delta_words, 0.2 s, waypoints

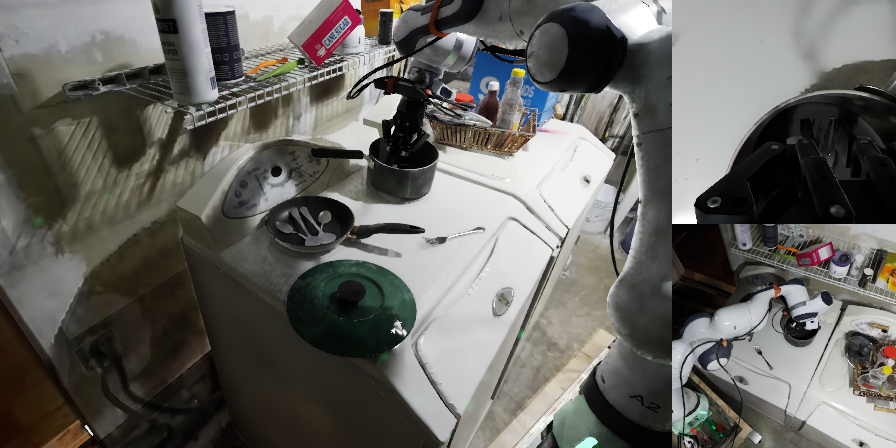R 156 443 905, -29 89 -34, -72 3 69, 24. Camera 548, 1 58 81, 100 -2 0

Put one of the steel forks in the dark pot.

R left 7 down 11 away 5 ccw 1 tipleft 2 close 23
